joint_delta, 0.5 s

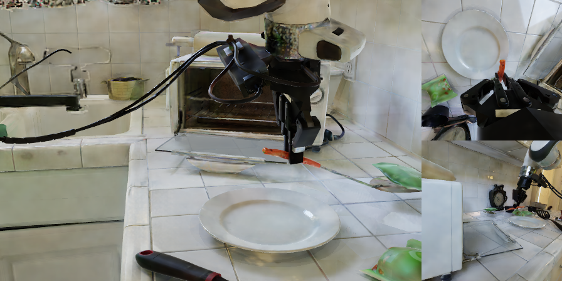R joints -1 6 -13 -116 17 129 -5, 602 -96 106, 17 18 -97, 27 94 22, 17. Camera 172 -631 330, 45 85 -29, 88 -47 0

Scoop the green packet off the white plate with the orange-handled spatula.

R508353503341470528459483
